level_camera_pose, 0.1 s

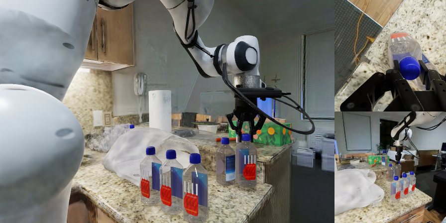R 277 133 647, 1 100 2, -99 1 13, 31. Camera 209, 0 5 100, 100 2 0
R569533412501600502401501513031

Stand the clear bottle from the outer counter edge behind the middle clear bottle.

R568532409500600500401500512000
